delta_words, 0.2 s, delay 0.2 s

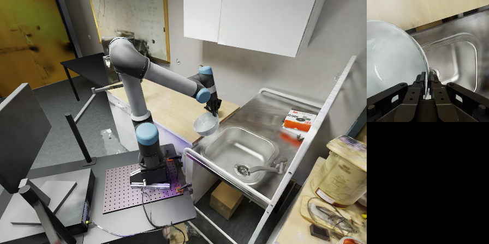R 204 646 963, 28 95 -11, 83 -18 52, 6. Camera 833, 0 60 80, 100 0 0

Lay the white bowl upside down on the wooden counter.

R left 113 up 31 away 60 tipaway 5 cw 4 tipright 15 close 6
